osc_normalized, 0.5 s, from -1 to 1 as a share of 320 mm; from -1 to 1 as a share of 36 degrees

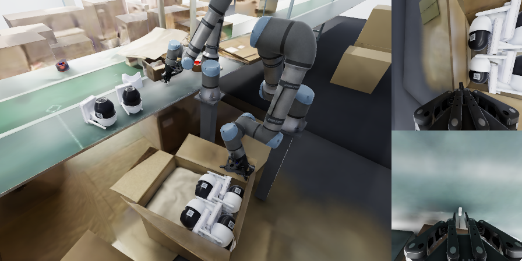R 28 -641 28, -3 -34 -94, 100 -9 0, 26. L 401 203 -111, -7 40 -91, 15 -90 -41, 0. Camera 1049 344 756, -61 -43 -66, -57 82 0

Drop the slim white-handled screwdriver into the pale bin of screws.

[0.000, -0.001, -0.015, 0.000, 0.000, 0.000, 0.40, 0.000, 0.000, 0.000, 0.000, 0.000, 0.000, 1.00]
